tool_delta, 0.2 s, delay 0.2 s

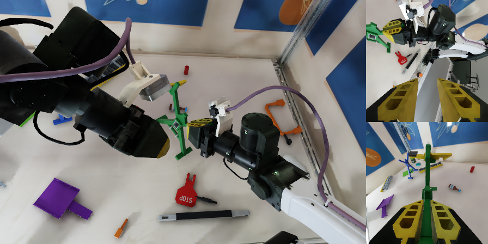R 84 512 317, -69 35 63, 72 29 63, 10. L 3 366 182, 76 64 -11, 47 -67 -58, 33. Camera 699, 10 84 54, 99 -12 0

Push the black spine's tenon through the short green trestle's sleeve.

R519523525468492504490 L497483563511507544501
